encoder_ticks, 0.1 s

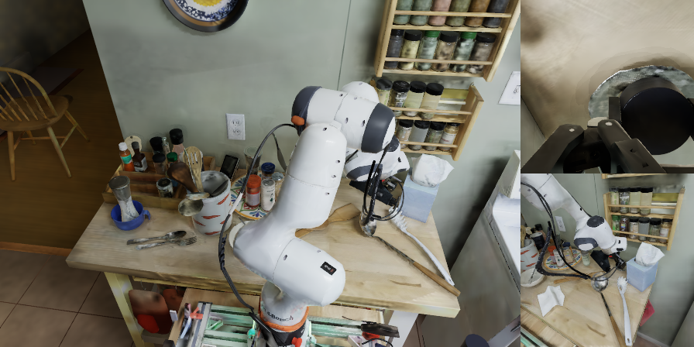R joints -26 27 4 -124 45 176 -38, 583 -291 41, 43 -10 -90, 47 87 12, 50. Camera -499 -13 979, 76 11 -64, 14 -99 0
1751,2354,2091,640,2559,4049,1612,50

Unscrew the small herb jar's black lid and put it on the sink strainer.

1751,2349,2091,635,2558,4049,1613,10
